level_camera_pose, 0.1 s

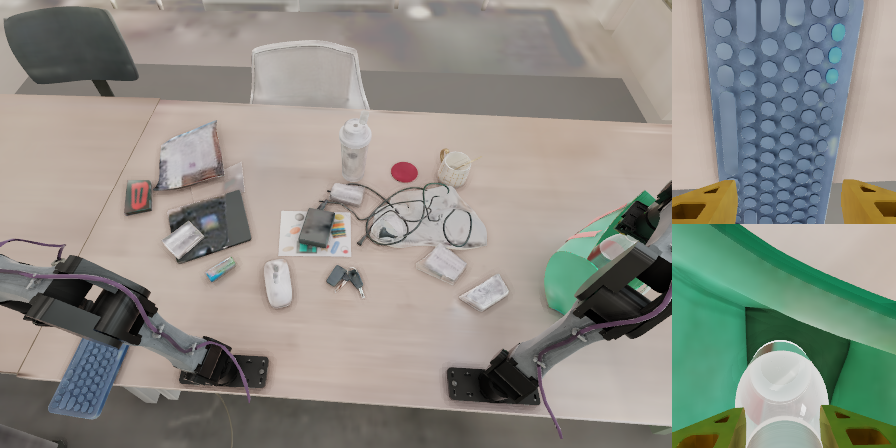R 687 728 421, 30 92 26, 69 -2 -73, 28. L -569 781 241, 5 100 3, 100 -5 -7, 42. Camera 912, 0 85 53, 100 0 0
R672682355530592526569498427028 L358695310505600503600495493042

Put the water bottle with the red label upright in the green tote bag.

R670683354527593524569499427005
